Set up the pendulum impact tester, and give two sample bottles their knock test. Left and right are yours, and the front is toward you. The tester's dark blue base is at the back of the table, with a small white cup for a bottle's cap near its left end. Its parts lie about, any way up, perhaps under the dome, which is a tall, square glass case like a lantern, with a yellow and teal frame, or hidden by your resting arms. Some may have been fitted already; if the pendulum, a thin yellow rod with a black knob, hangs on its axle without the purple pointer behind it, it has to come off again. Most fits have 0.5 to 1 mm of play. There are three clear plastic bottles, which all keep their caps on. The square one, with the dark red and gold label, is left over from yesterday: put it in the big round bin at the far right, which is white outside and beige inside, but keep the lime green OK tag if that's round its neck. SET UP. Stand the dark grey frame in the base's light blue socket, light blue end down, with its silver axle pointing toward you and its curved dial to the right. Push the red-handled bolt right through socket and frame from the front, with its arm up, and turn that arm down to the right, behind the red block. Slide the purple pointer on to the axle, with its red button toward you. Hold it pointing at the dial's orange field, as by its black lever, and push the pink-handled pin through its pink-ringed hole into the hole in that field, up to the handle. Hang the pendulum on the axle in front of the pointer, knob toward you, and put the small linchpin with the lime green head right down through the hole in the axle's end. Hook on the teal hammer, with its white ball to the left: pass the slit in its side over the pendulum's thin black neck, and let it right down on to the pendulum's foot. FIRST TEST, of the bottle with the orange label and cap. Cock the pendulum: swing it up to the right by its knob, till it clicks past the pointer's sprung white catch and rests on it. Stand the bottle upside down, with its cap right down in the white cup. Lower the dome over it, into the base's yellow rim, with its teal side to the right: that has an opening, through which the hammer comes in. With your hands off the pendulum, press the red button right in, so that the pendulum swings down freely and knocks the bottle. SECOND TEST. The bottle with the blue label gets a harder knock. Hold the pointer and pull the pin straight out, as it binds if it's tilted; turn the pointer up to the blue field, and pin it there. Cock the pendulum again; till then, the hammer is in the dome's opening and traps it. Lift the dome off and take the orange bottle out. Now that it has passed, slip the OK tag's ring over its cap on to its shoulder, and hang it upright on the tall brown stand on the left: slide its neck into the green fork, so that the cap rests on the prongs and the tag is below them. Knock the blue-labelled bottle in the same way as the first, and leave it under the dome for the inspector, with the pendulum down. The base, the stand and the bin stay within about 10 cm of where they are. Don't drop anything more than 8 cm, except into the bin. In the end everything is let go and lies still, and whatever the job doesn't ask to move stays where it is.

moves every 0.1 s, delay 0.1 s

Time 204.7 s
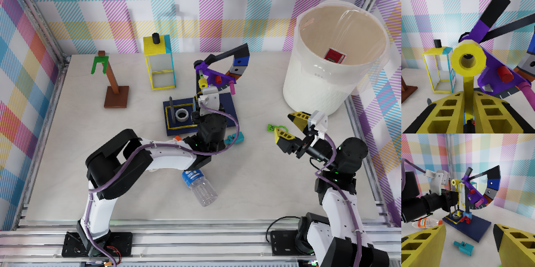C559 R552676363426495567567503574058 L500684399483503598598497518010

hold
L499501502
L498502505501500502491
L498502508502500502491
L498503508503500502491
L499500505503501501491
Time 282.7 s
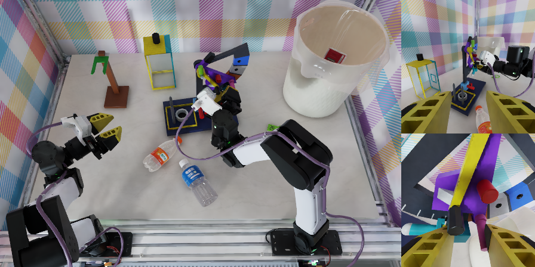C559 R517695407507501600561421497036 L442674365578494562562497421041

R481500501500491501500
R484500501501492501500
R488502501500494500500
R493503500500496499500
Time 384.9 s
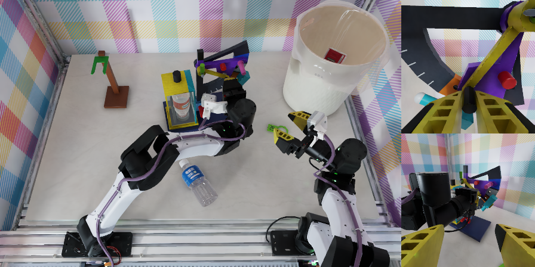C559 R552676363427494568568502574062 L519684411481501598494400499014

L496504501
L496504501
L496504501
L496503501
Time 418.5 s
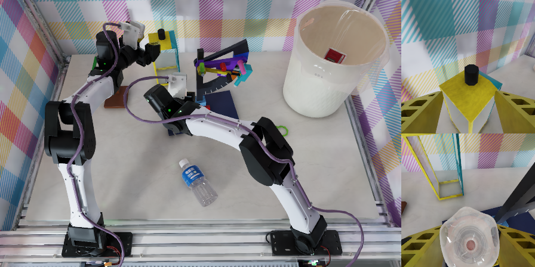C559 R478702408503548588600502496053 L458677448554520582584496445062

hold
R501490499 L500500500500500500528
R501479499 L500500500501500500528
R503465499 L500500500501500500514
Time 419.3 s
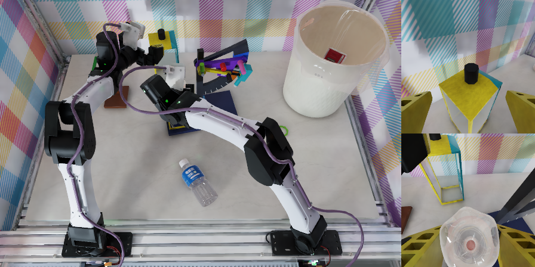C559 R478692408504549587600500495053 L458678448554520582584496445090

R521455476502500505500 L500498501
R527452470504501508500 L500498501
R528456465504501510500 L500498501
R529464460504501511500 L500498501
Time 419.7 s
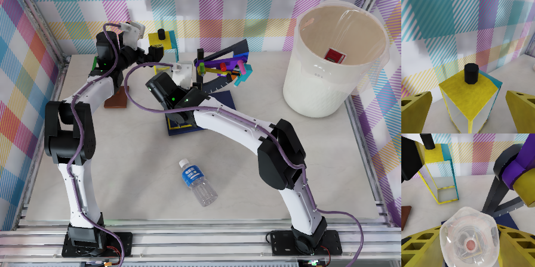C559 R486684401505550587600502494053 L458678448554520582584496445090

R518471470504501510500 L500498500
R519476471505501512500
R522480471505502514500
R529482465505502516500
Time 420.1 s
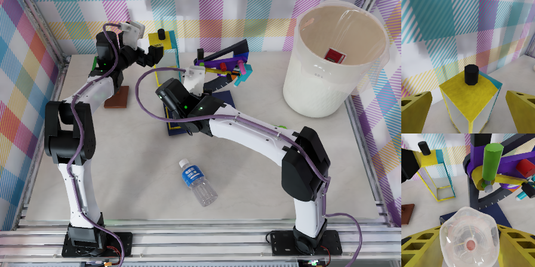C559 R494682391503550586600506492053 L458678448554519582584496445090

R519475474507502516500
R518474475509503522500
R519480473509503527500
R517487477507502523500
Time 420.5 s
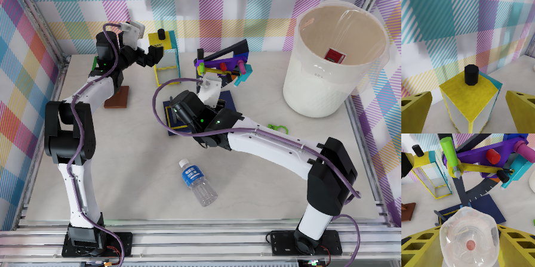C559 R502681383500548588598518490053 L458678448554519582584496445090

R511483482508503527500 L507493493498499498500
R504482487509503531500 L513486487497497496500
R503487487508502531500 L518476478495495493500
R500485490508501530500 L524466471495494490500
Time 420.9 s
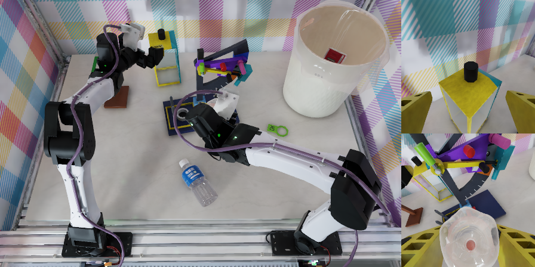C559 R507681378497544590592536486053 L459677446553520583585494447090

R496481493508500529500 L525465469494494489500
R494481494507499529500 L521471467492493488500
R494482493506498528500 L516481467490492488500
R494483492506497528500 L514488466487491487500
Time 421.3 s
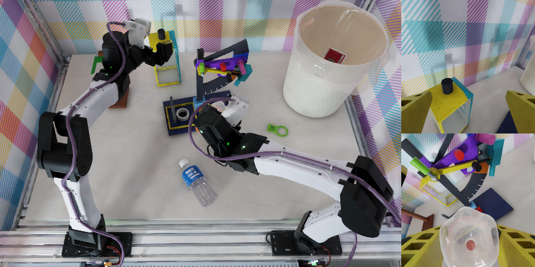C559 R508680377493539592583553484053 L468663435551515585586486450090

R494483493506497523500 L509495477489492490500
R495483493506497523500 L507494475489492490500
R495483493506496524500 L505494471489492489500
R496484491505496526500 L507494463488491488500
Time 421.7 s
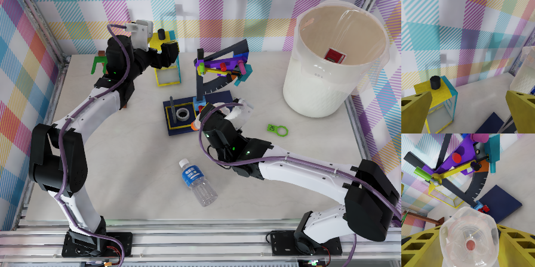C559 R508680376489535593574565484053 L472659427548515587587475457090

R496483493505496522500 L507493472491493491500
R496481493505496523500 L504492471492493490500
R497482492506496524500 L501496469491492489500
R499483491506496526500 L502499462489491487500
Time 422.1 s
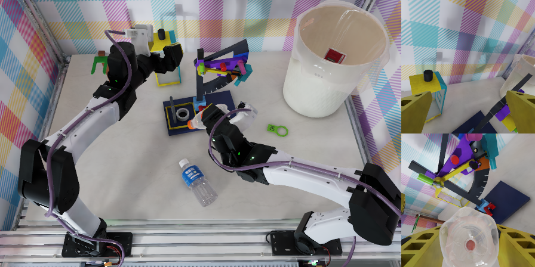C559 R509680375485531594564576485053 L474654417544514589586465462090

R498482492505496522500 L502498471491493490500
R498480492505495523500 L499497471492492489500
R498480491506495524500 L495501468491491488500
R500483490506495525500 L495505460489491487500
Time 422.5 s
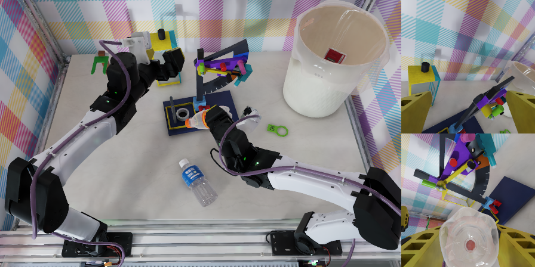C559 R510679373481527594552584486053 L476650406541512590583454468090

R498482491506495521500 L497503470491493490500
R498481491506495522500 L492502471492492489500
R500479490506494524500 L490507469491491488500
R502480489506494526500 L490513461490491487500
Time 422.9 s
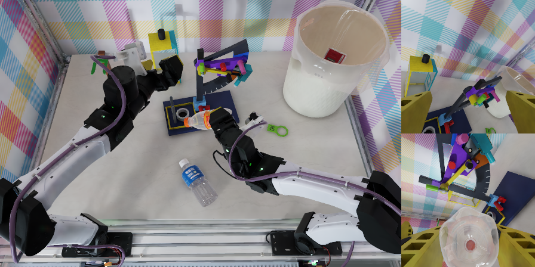C559 R511679372479523595540591487053 L475648395537511592579444474090

R500479490506494529500 L489512458490490483500
R498478492507494532500 L486513459491488480500
R497479493507494527500 L487515473491490485500
R492478499507493529500 L488521480491489484500
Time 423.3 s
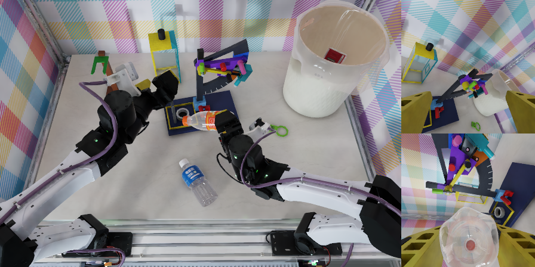C559 R512679370474517595522597489053 L473648380534508594569430481090

R486475505508492532500 L490525483491488482500
R477480515508492532500 L497531486491489480500
R470488522507491529500 L500525492494489479500
R469486522507491527500 L500515498497489479500
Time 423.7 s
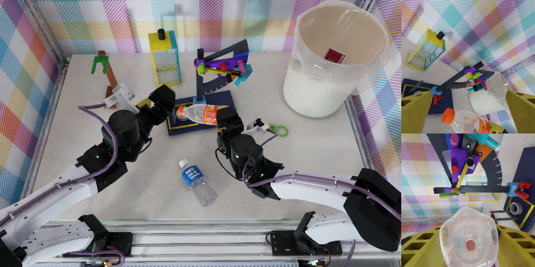C559 R508680376472510595502599490053 L472656375527511596558419493090

R469478524509491526500 L505516504499490480500
R468470525512491525500 L511522508499490480500
R468474526512491523500 L516529512498491481500
R474479521510492519500 L518532513498492482500
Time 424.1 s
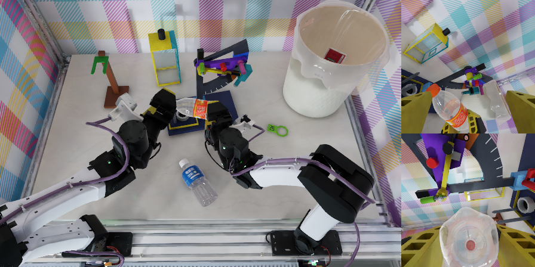C559 R500685386470506595488599490053 L475663376521508597544410498090

R480479514510492516500 L517527513499493483500
R484476508510492514500 L515523512500493485500
R486475506510493513500 L513520510501494487500
R488476503509493511500 L510515507501496489500
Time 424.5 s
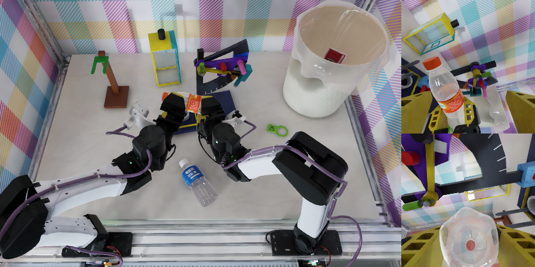C559 R496688392468502595481598492053 L480671380517507598532405501090

R491475500508494510500 L507515505500497492500
R493474497508494508500 L506513504500497493500
R494474497508494508500 L507515504499498495500
R494475497507494507500 L508518504498498497500
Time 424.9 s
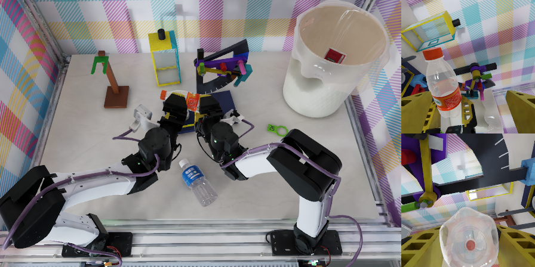C559 R495687392468500595479597493053 L481673381515503599524403500090

R494476497507494507500 L507519503497498498500
R495479497506495506500 L507519503497499499500
R497482497505496505500 L507519503498499499500
R498486497504498504500 L506518503
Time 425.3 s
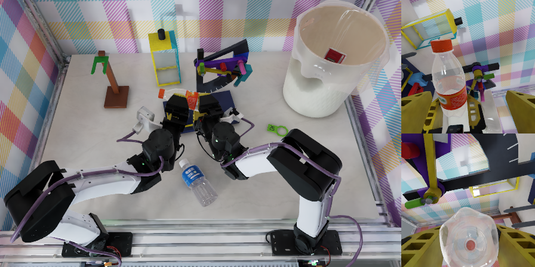C559 R494684392464496593475597495053 L482675382514503599521402500090

R500490498503499503500 L505517502
R501493499 L504514501497499501500
R501496499 L504512500497499501500
R501498499 L504513500497499501500
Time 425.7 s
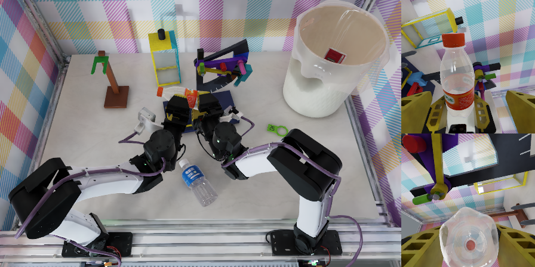C559 R494682392463492593473596497053 L483676382513502599520402500090

L504511501497500502500
L502507501
L501503501
L501503500
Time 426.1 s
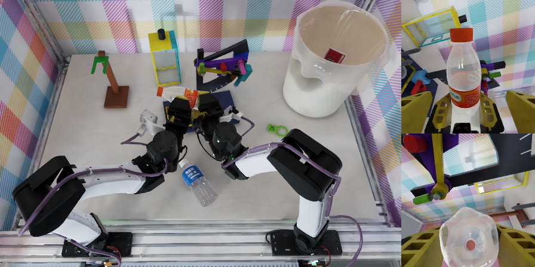C559 R494682392463492593473596497053 L484678382513504599521402501090

L501502500
L501502500
L501502500
hold
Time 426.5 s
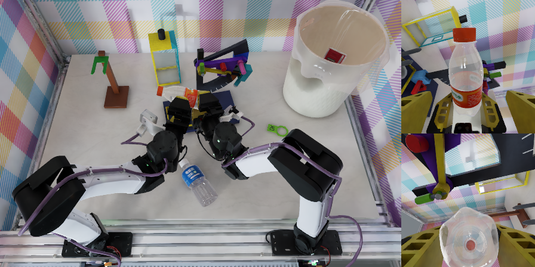C559 R494681391463492593472596498053 L484679382513505599521402502090

R501502500
R501503500
R501502500
R500503500
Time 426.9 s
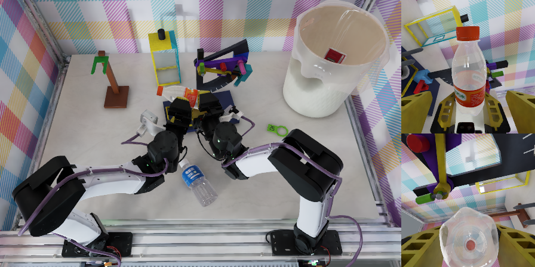C559 R494681391463492593472596498053 L484679382513506599522403503090

R500502500 L500498501
R500502500 L500498501
R500502500 L501498509501498498500
R500502500 L503498517502496498500
R500502500 L502498523502496498500
R500502500 L500495523503496497500
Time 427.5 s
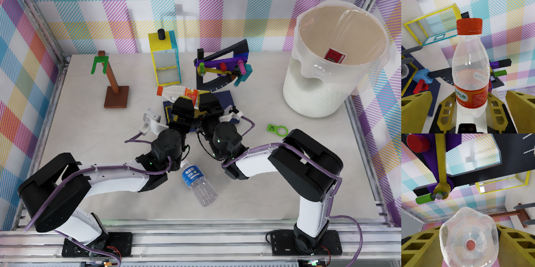C559 R494681391463491593472596498053 L487682385513507599524403504090

R500502500 L495491518504497496500
R500502500 L495489516504498495500
R500502500 L497489514504499496500
R500502500 L498489515504500496500
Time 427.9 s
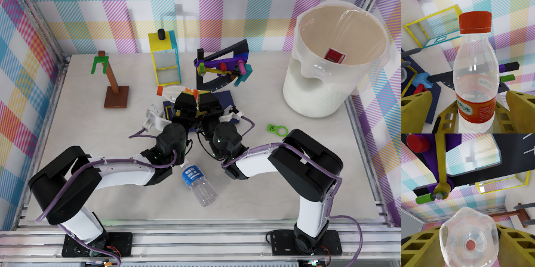C559 R494681391463492593472596498053 L486682389509507599524403505090

R500502500 L498490512504500496500
L498491511504501496500
L499490511504501496500
L500490513504501496500
